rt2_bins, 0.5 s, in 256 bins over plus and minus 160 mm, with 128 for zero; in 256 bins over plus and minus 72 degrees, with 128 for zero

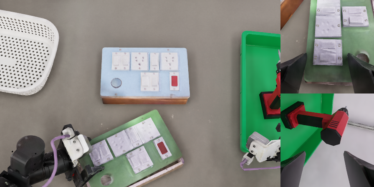R 279 -398 148, 93 6 -37, 37 2 93, 75. L 209 105 66, 43 -82 -38, -89 -46 0, 79. Camera -4 0 962, 39 -1 -92, 1 -100 2

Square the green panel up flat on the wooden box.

0 128 128 128 128 128 128 37 130 128 131 128 127 128 22
